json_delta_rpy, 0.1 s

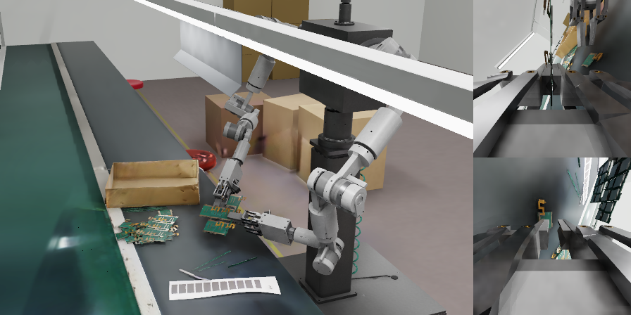R 392 -35 53, 57 58 -59, 41 42 81, 14. L 385 133 110, 63 -77 0, -40 -33 -86, 2. Camera 934 1677 917, -32 -88 -34, -94 34 0

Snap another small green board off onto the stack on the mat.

{"right": {"position": {"x": -8.8, "y": 4.1, "z": 16.2}, "rotation": {"roll": 0.2, "pitch": -0.7, "yaw": -0.6}, "grip": 0.27}, "left": {"grip": 0.00}}
